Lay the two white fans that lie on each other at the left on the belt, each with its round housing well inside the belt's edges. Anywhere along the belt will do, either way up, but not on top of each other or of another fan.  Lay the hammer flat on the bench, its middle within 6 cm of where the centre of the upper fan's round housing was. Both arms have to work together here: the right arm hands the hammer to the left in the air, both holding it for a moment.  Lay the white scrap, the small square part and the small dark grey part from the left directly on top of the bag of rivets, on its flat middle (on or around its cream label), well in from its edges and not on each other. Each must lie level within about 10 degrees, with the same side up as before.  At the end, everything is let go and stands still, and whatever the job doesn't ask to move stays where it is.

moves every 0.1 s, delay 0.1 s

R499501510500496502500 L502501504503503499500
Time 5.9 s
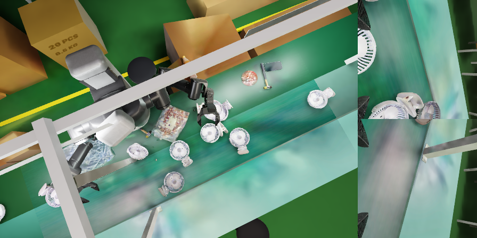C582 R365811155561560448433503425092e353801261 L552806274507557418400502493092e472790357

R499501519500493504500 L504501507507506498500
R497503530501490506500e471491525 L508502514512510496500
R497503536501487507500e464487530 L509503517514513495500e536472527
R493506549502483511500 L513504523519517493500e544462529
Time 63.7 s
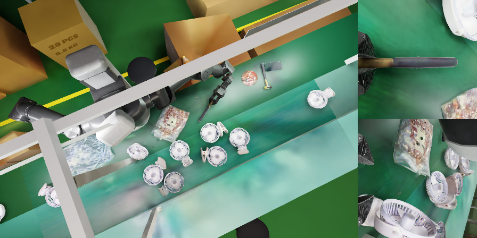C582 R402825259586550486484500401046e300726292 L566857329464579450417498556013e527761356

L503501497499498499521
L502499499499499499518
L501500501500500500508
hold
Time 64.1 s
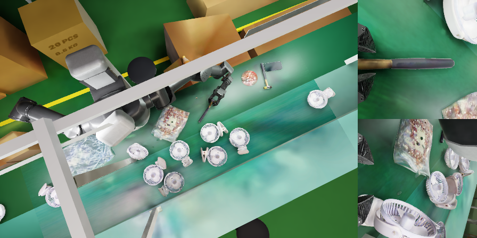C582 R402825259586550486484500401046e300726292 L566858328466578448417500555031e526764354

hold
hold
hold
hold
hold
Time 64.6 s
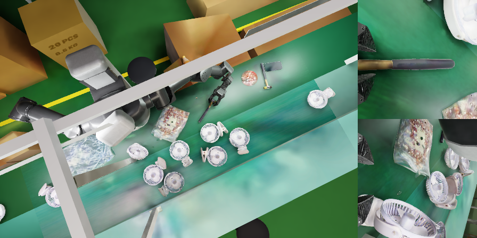C582 R402825259586550486484500401046e300726292 L567858328466578448416500555032e526764354

hold
hold
L500492500
L500484500
L500467502
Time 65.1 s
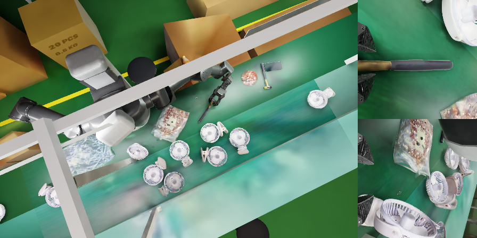C582 R402825259586550486484500401046e300726292 L567856327467578447416501554032e527760356

L501456502
L504452501502502501500
L507451498
L508460496
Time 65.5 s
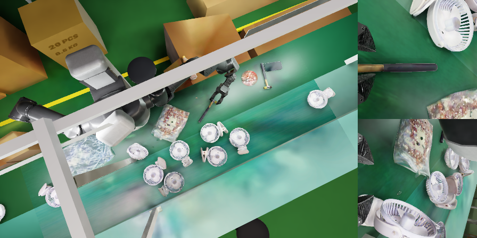C582 R402825259586550486484500401046e300726292 L569843328467578447416501554032e530743361

L508471496e497480507
L504486498
L503495498
hold
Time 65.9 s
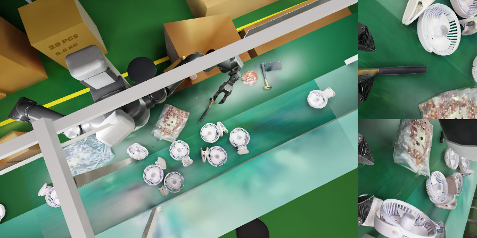C582 R402825259586550486484500401046e300726292 L572831326466578448416500555032e530734363

hold
hold
hold
hold
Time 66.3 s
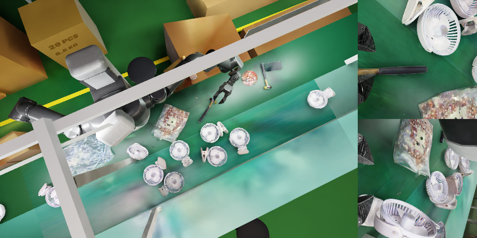C582 R402825259586550486484500401046e300726292 L572831326466578448416500555032e530733363

hold
hold
hold
hold
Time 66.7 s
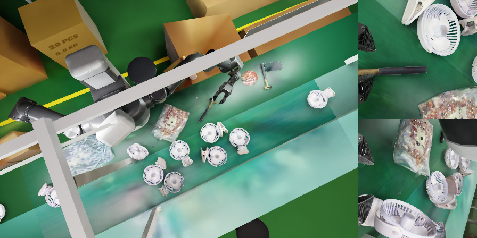C582 R402825259586550486484500401046e300726292 L572831326466578448416500555032e530733363

hold
hold
hold
hold
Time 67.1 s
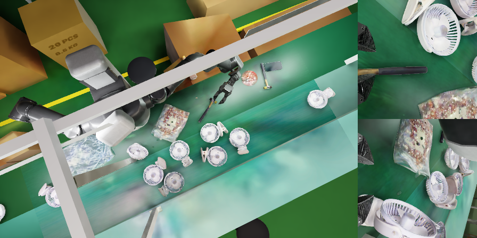C582 R402825259586550486484500401046e300726292 L572831326466578448416500555032e530733363

done
